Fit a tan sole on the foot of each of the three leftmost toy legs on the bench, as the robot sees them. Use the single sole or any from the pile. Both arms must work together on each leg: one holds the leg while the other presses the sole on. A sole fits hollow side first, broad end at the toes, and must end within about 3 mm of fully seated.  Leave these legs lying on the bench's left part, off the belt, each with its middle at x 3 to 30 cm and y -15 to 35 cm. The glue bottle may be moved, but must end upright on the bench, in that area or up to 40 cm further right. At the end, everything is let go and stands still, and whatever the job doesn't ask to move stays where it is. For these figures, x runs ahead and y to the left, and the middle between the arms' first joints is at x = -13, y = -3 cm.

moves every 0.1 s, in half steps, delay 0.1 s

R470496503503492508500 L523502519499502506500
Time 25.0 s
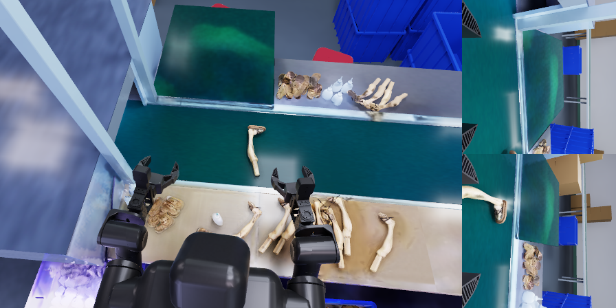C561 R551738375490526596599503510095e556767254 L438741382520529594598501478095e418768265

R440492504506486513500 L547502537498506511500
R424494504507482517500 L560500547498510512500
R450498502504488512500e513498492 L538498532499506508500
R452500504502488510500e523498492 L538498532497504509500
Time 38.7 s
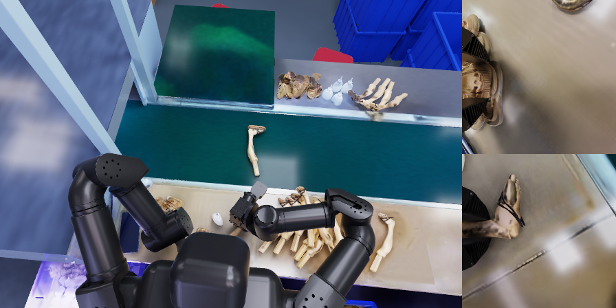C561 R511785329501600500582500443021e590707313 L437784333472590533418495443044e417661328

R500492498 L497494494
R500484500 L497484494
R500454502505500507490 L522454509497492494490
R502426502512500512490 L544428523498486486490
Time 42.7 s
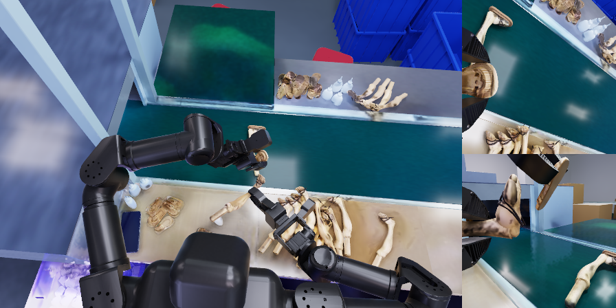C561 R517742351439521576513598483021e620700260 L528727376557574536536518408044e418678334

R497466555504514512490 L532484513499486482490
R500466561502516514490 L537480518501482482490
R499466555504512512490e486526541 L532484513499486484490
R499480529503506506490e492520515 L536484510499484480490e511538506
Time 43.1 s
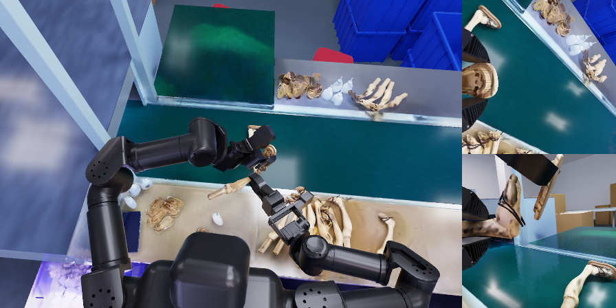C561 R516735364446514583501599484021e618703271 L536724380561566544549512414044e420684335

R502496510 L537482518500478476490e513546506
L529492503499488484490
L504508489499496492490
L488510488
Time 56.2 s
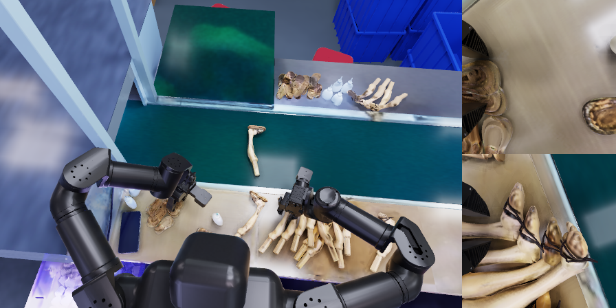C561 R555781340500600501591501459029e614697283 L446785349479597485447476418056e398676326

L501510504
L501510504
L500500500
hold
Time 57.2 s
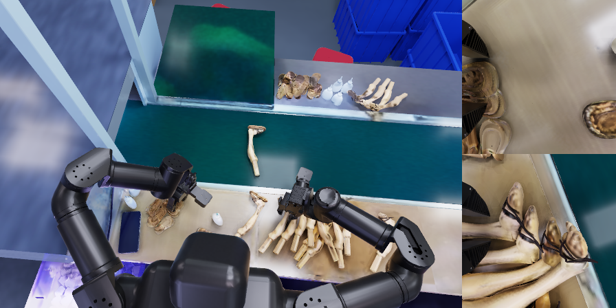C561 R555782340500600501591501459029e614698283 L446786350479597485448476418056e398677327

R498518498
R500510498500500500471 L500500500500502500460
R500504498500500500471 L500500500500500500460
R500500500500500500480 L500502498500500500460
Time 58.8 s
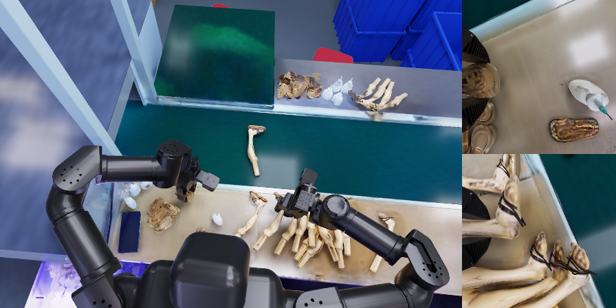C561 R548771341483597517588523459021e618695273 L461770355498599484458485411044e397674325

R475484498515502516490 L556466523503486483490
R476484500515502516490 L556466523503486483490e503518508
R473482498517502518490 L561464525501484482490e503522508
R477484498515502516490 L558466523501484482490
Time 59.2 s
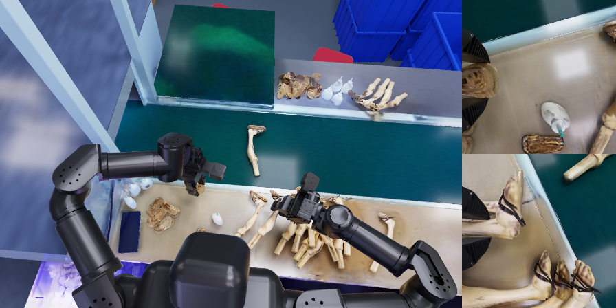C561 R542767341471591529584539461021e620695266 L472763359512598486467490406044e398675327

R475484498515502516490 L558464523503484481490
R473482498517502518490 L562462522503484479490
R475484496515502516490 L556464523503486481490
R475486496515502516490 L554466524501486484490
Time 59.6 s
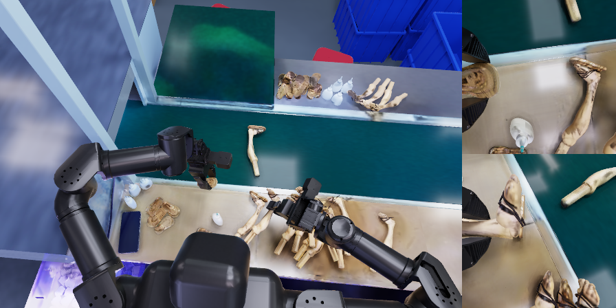C561 R537764341462584539578552465021e620695259 L483756364526596489477496403044e400678328

R471484499517502518490 L561462525501484482490
R475486496513502516490 L556464523503486481490
R475486496513502516490 L556464521503484481490
R473482498517504518490 L560462523501482482490
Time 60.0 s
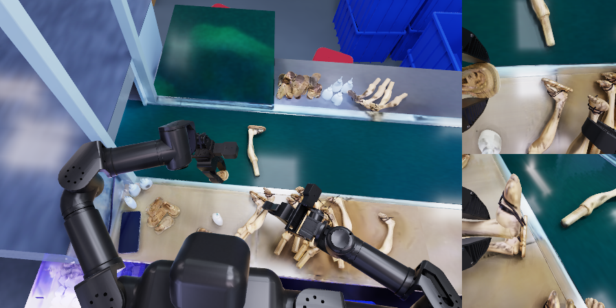C561 R532760342453573549570565471021e621695254 L494750368539592494488499401044e403680330

R475486496515502516490 L556464521501486484490
R475486494513502516490 L554464522501486482490e516528512
R473482496515502520490 L558462523501482480490e518534511
R475486494513502516490 L554468518499486482490
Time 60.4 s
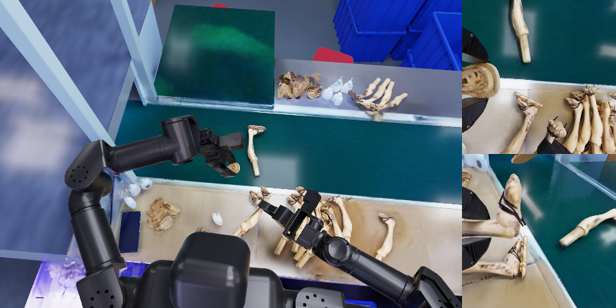C561 R527757342445560558560577478021e621695251 L505743373550586500500500400044e406684332

R475486498515504516490 L554466518501486482490
R470478503518504521490 L556462523500480478490
R475486498511502516490 L545470515499486482490
R485476519509510517490 L545468517499484482490
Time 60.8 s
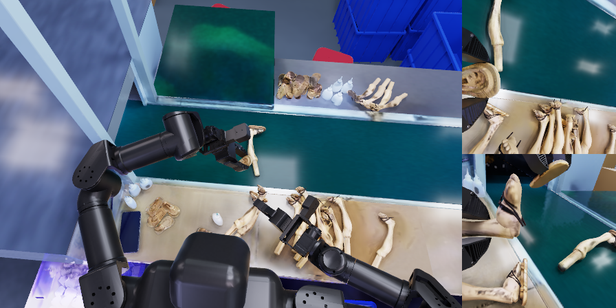C561 R523753342441548565551585484021e621696251 L514738376560580506509500400044e410688333

R486458541511516520490 L560460523500478478490
R492454550505518519490 L562458520500480476490
R501458555501520516490 L554464518498484478490
R505454554502518512490 L545468517499486482490
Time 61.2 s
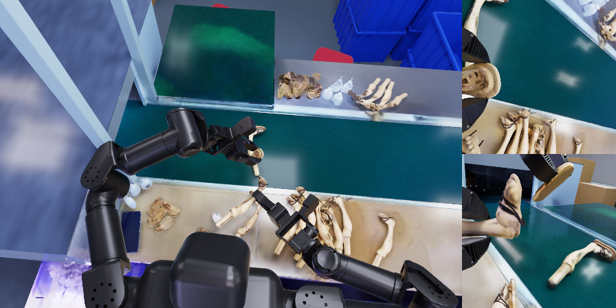C561 R522746352445537575536591482021e620698258 L526730381570570515524497403044e414694335

R504456552500518510490 L547468517501484482490e527534506
R507454558500520510490 L549466516501484482490e529536503
R505454556500516510490 L547470513499486482490
R505454556500516510490 L545466517499484482490
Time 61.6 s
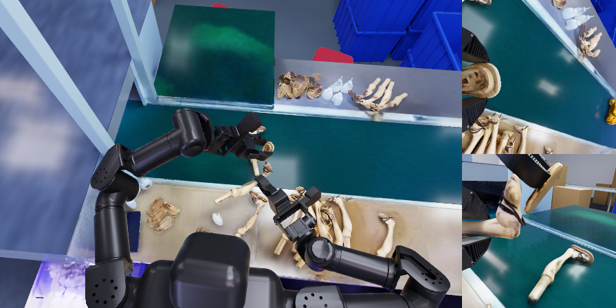C561 R524738363453534581526593476021e619699268 L535725384576561524534495406044e419699335

R510450561500520512490e486514551 L545466517499484480490
R507450558502520512490e484520549 L547470513499486482490
R505468534503510506490 L547474515499484482490
R500484512 L547474513499484480490
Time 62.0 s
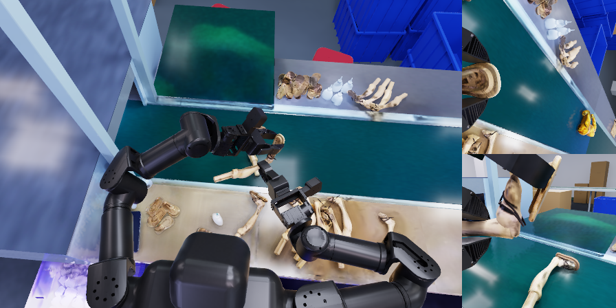C561 R525731373461532586517595473021e617701276 L544718388579551534544490411044e424704335

R500496502 L538476510497486482490
L514494498498490488490
L496510490501496494490
L490518487499498496490e475514496
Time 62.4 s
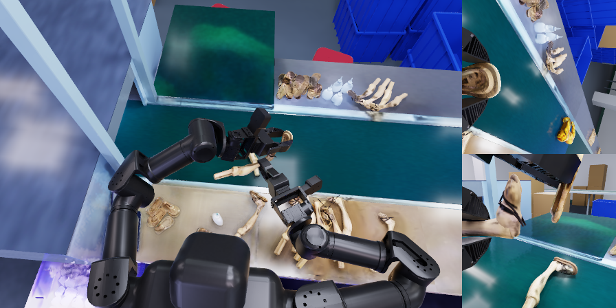C561 R525731373461532586517595473021e617701276 L548717389581544539550485414044e426709335

L492512491e477506498
L492510491502498498490
L494506491
L494510491
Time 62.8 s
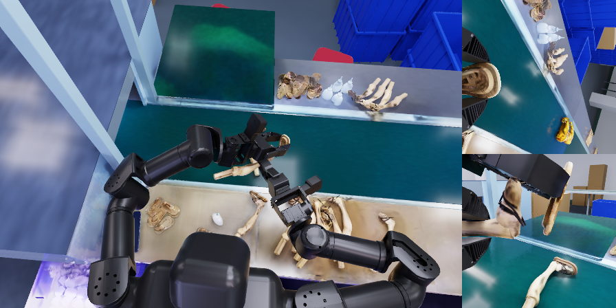C561 R525730373461532586517595473021e617701276 L546720386581543540550484415044e422712334

Re500512498 L495506493500498498490
Re500512498 L495504497
hold
L500496500
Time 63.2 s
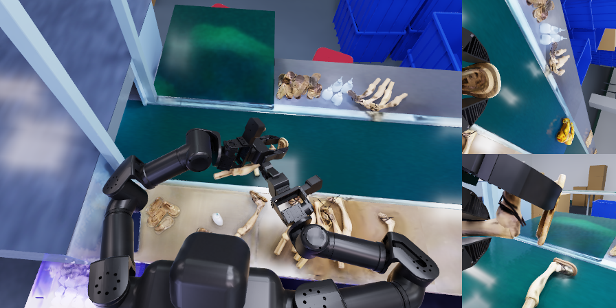C561 R525730373461532586517595473021e617702276 L546722385581543540551483416044e421713333

L500494500
L500494500
L498496502
hold
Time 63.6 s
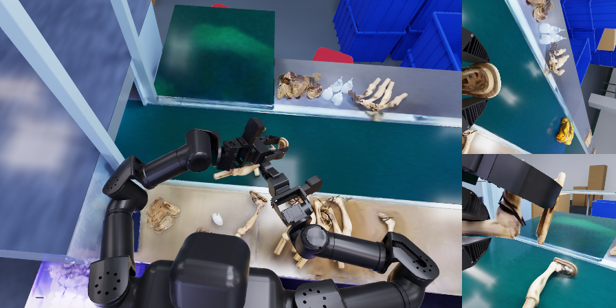C561 R525730373461531586517595473021e617702276 L546722385581542541551483416044e421714333

hold
hold
hold
L499496494506498497490
L496492488509496494490
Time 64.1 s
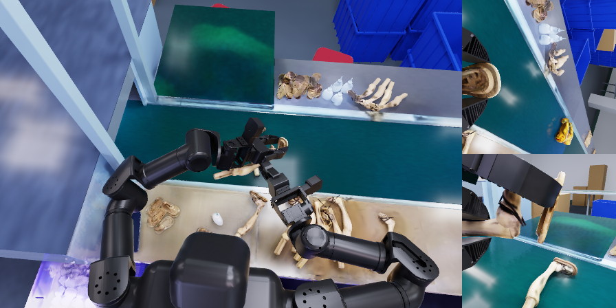C561 R525730373461532586517595473021e617702276 L545721386581541542552484416044e420714333

L489498484505498495490
L482502487
L476502490497500507490
L477500485492502513490
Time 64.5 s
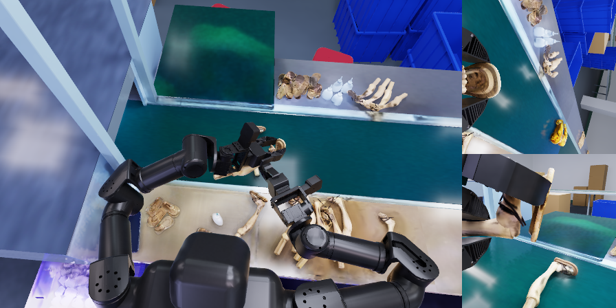C561 R525731373460532586517595473021e617702276 L543721384581539544553485416044e417716332

R503498504 L477498485492502515490
R505498503 L478500487492500515490
R507498503 L476502490490500516490
R513500506 L478504489492502513490
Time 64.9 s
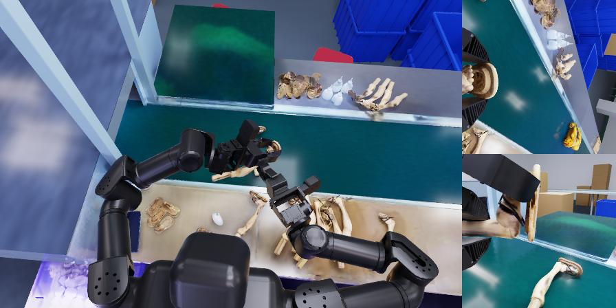C561 R523730372458532585518595473021e616703276 L538720381577549541554485417044e417711333

R518500511500506500490 L485504492496502511490
R518502509 L485508494497500507490
R511500506 L483508497
R513502506 L481512495499498504490
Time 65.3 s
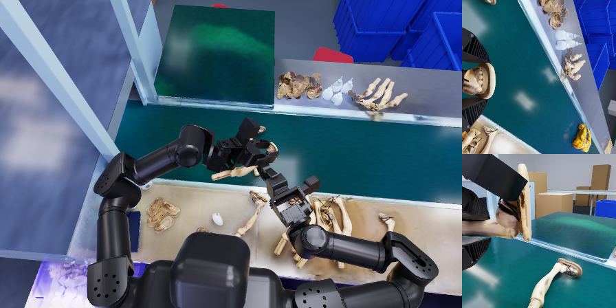C561 R523730372458531585517595473021e616703276 L536720379575553539554485417043e416708334

R515502508 L479512495499496504490
R520502509500506498490 L481514495
R524502512500508498490 L486514498
R527500514500508498490 L490512500
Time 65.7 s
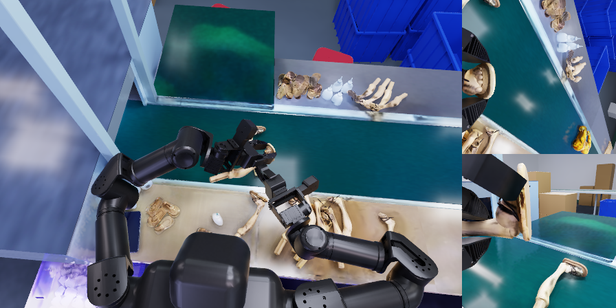C561 R521730371457532584517595473021e616703277 L534720378574554540555485418043e415709333

R527500514502508500490 L490512500
R527500516502508500490 L490512500
R527500516500508498490 L492512499
R529500516500508498490 L492512501
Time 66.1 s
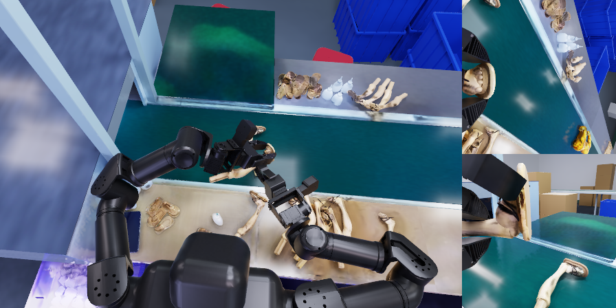C561 R521730371457532584517595473021e616703277 L534720378574554540555485418043e414709333

R529500516502508498490 L492512501
R529500516502508498490 L492512501
R529500516502510498490 L492512501
R529500516502510498490 L507506505500504502514
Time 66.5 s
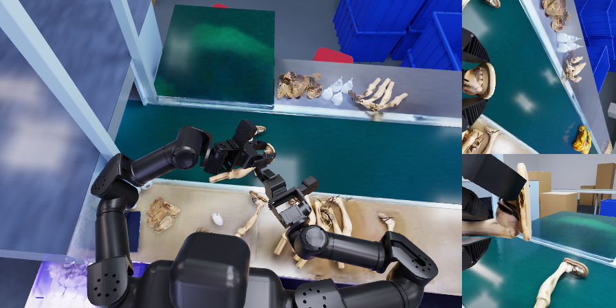C561 R521730371457532584517595473021e616703277 L534720378574554540555485418043e415709333

R527500516500508500490 L524500508500506502514
R522500513500506500490 L526498508500506500513
L526492508502506498506
R495498497 L496486501
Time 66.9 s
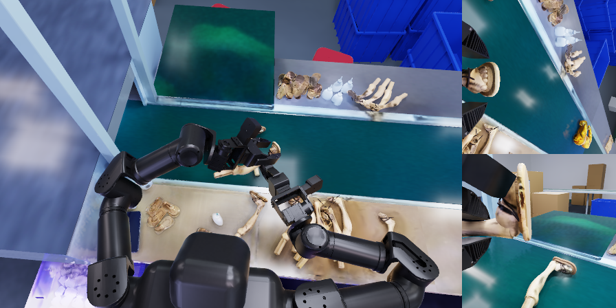C561 R526730373461532586517595473021e617702276 L538720379576553537552485416055e417708334

R497502496 L474478488
R509516482488500490490 L454468479511506508500
R521532466476500479490 L445466472523512515500
R520530460476498476490 L462476480531516517500
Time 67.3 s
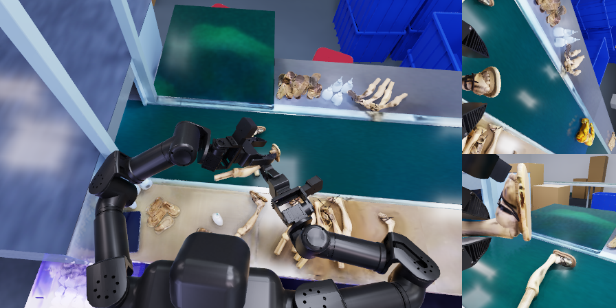C561 R528734370464542583524590464021e617701276 L531715376575554538548494413056e413704334

R516530459476498476490 L480494489531516519500
R503526453472496478490 L479516483528520522500
R492522449472496478490 L467524481526524522500
R484514452477496481490e487512534 L452534477521524519500
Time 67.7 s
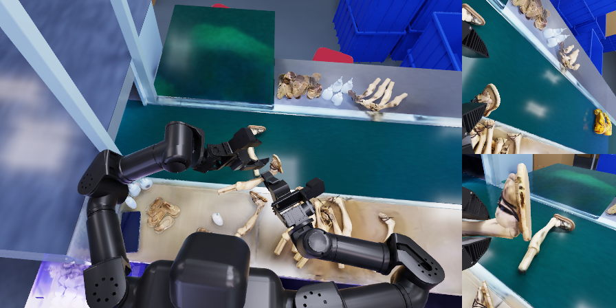C561 R530741360472564572539576448021e617700277 L525716373573556538534519408056e406700332

R481514455477494483490e484516539 L445538472517524516500
R484514464482496489490 L451534475510518513500
R481514460480496487490 L477520485531530519500
R487512472484498490490 L495508495535530519500
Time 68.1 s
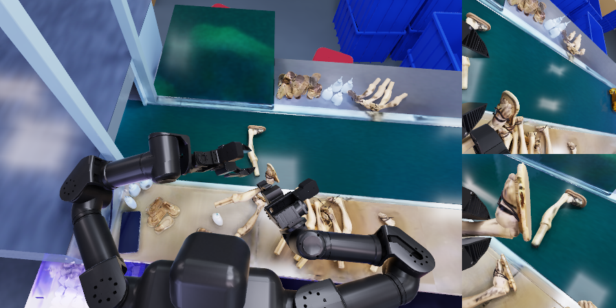C561 R527744352477576561547564439021e614701283 L517721370573559534518532407056e398699328

R485512468484496488490 L499504492551542524500
R491532455475496484490 L498504498568556534500e471466484
R488546449473492482490 L495510493575562540500e471462482
R495532470482496489490 L497512492549540527500
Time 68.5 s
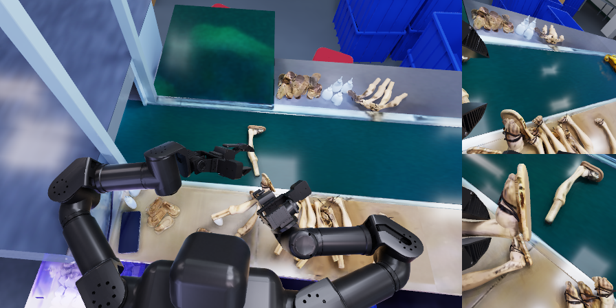C561 R524749344483586548555549432021e610701292 L517720370574558534480567429056e392693326

R501538471484496490490 L493510497540534522500
R506552465478496489490 L498502500555544526500
R504552463478496489490 L495504507551538524500
R510546460476496490490e495490509 L495506507553542528500
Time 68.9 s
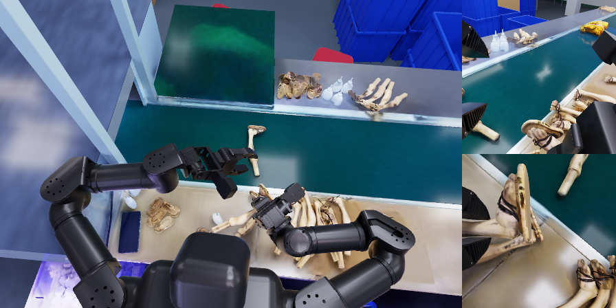C561 R525758336489594534561533428021e607702295 L518721368574559533448581473056e390687324

R516548449470496489490e501486504 L495502507566552532500
R513528469481498493490 L495502509546536523500
R517526465479498495490 L497502509548538523500
R522532448469498495490 L499500504568554532500e515478506
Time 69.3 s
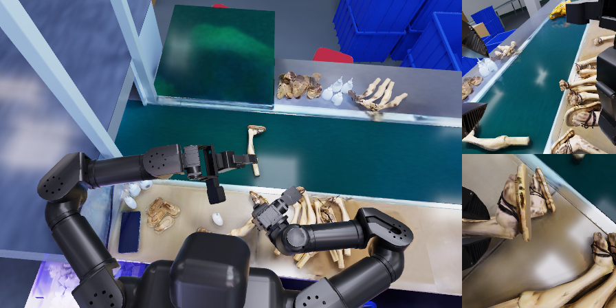C561 R527765329494598519564518426021e607701296 L517722368574559533434573518056e390683323

R518522463477500496490 L497500507546534523500e511486504
R511534480487500496490 L499494506537528516500
R511558478487498496490 L501496504548538521500
R512570472485498496490 L499498504551540524500
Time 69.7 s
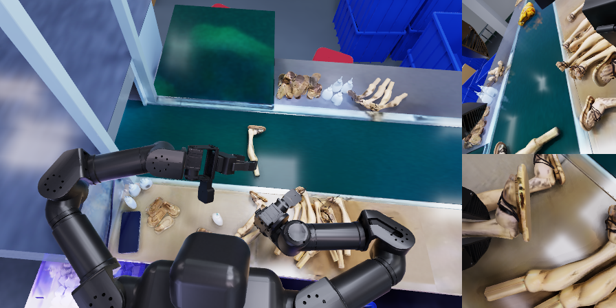C561 R530772322497600505565506424021e608703294 L517722368573559534435546561056e392679324

R508554485492500499490 L501496504561550529500
R503542493 L501496504574560535500
R502526498 L477508485545542525500
R501518496 L455520461510522513500
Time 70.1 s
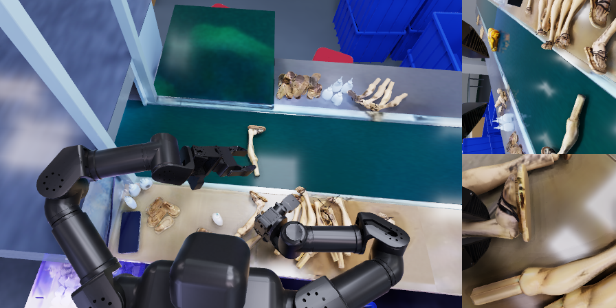C561 R531782319497600500565502424021e608707293 L516723367573560532462497592056e393673323

R500512498 L443526459499514508500e453516475
R500508498 L465516473499508506500
R500504498498500500514 L469516471499508504500
R500502498498500500510 L455520461497512507500
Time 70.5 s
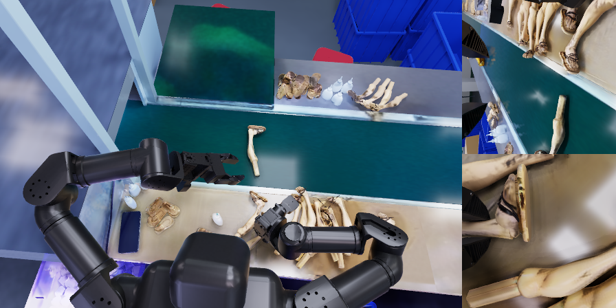C561 R531783319497600500566502424021e608707293 L507727361573564526469496595056e387674319

R500502498500500500509e499490506 L444526456497514509500
Re499490506 L465514473499510506500
L465516473499508506500
L456520465499512508500
